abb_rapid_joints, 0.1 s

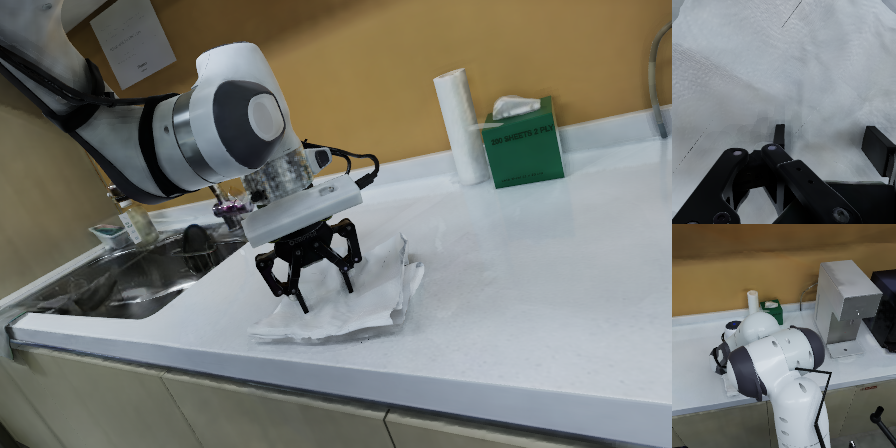R joints 11 23 6 -121 -1 145 -28, 559 171 13, 2 2 -100, -71 71 0, 61. Camera 163 -213 299, 74 60 -32, 50 -80 -34
MoveAbsJ [11.1,22.6,5.7,-121.2,-1.2,145.4,-28.3], vmax, fine, tool0;
g_MoveTo 61.0;

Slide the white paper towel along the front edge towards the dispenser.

MoveAbsJ [5.6,25.2,4.8,-121.6,-1.1,146.5,-35.3], vmax, fine, tool0;
